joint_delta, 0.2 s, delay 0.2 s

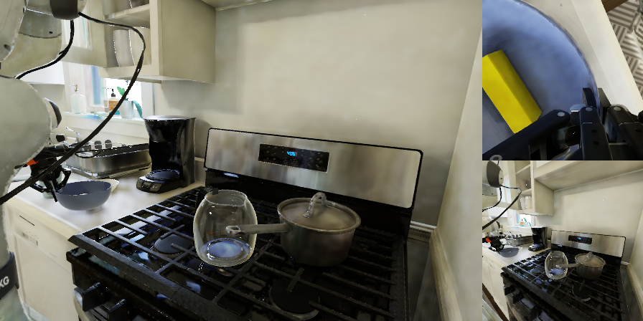R joints 33 30 24 -119 -39 139 26, 336 467 57, 17 -12 -98, -85 48 -20, 6. Camera -78 -452 390, 85 47 -22, 49 -87 4

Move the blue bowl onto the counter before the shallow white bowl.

R509521486505481527507495
